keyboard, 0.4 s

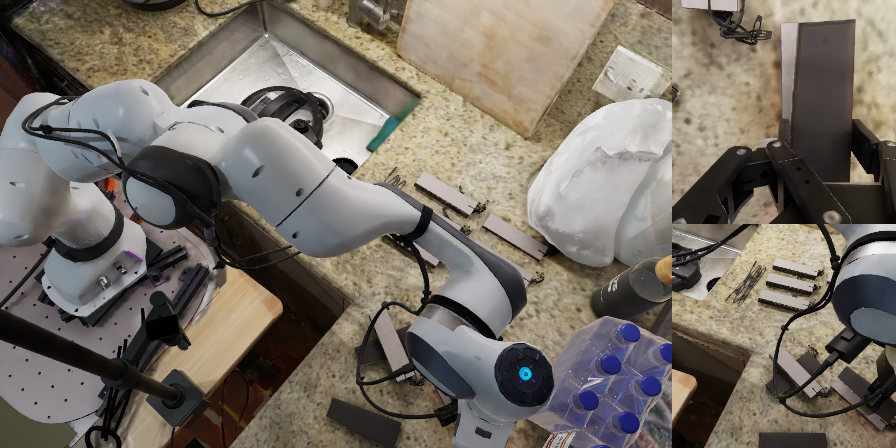R 222 958 92, 3 100 0, 91 -3 41, 44. Camera 1157, 0 91 41, 100 0 0

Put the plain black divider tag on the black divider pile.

> r5 x40
